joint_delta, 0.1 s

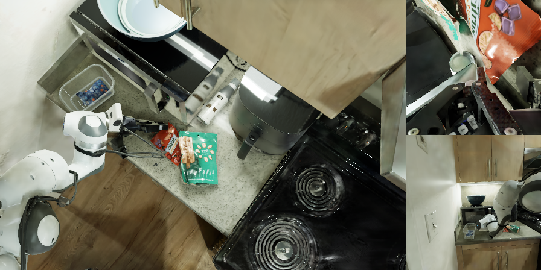R joints 18 61 -24 -87 -63 130 72, 704 -203 32, 16 -89 -43, 36 46 -81, 39. Camera 336 -369 1373, 25 1 -97, 7 -100 0

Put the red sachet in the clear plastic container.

R493492488483479534520499
